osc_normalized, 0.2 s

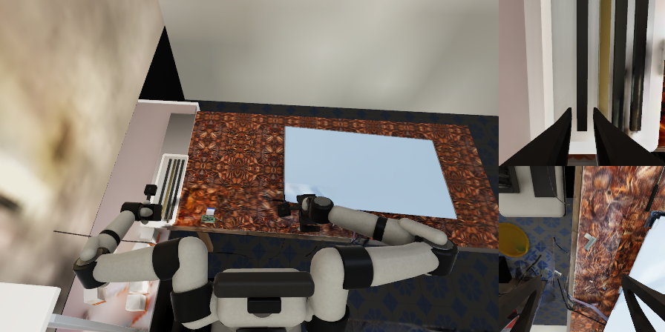R 307 -173 163, 1 1 -100, 100 3 1, 89. L 387 424 21, 36 -3 -93, -6 -100 1, 23. Camera -94 23 1205, 52 1 -86, 1 -100 -1

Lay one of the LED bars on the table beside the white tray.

[0.000, 0.000, 0.000, 0.000, 0.000, 0.000, -0.98, -0.007, -0.001, -0.023, 0.000, 0.000, 0.000, 0.46]
